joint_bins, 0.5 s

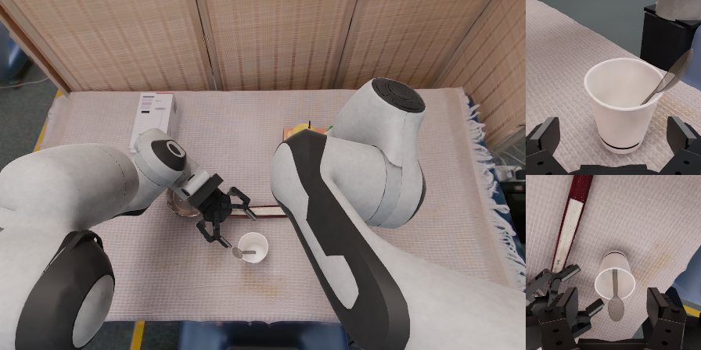R joints 25 -8 -15 -133 17 118 18, 446 -114 255, -14 27 -95, -88 -48 -1, 55. L joints -16 34 11 -115 -56 96 110, 428 18 77, -52 -73 -45, -81 58 0, 85. Camera 238 -72 873, 41 6 -91, 9 -100 -2

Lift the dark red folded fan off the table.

128 126 129 128 121 129 134 165 100 78 130 90 127 225 41 155
